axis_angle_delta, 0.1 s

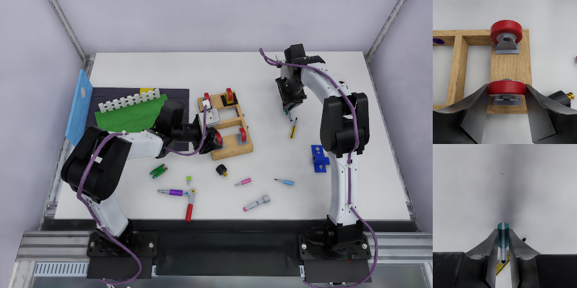R 477 -213 36, 29 9 -95, 24 -97 -2, 13. L 322 30 77, 23 -90 -38, -97 -25 0, 46. Camera -181 12 955, 48 2 -88, 1 -100 -2

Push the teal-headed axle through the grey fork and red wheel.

right position: -1.1 1.2 2.4; rotation: 0.04 -0.15 -0.99 16.2; gripper: 0.0
left position: 0.0 0.0 0.0; rotation: 0.92 -0.36 -0.16 0.1; gripper: 3.4
